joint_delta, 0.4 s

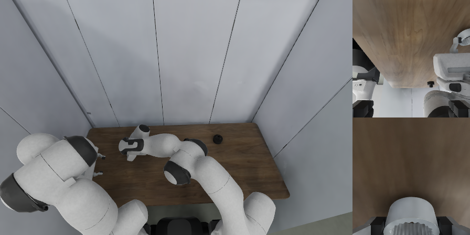R joints 43 61 5 -77 41 152 144, 509 338 26, -4 50 -86, -100 -4 3, 49. L joints 36 12 13 -134 -42 92 25, 330 428 194, 8 -88 -47, 100 8 2, 76. Camera -89 35 1067, 65 -3 -76, -4 -100 1

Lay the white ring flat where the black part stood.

R499522497525494506491490 L496489506496515475490502
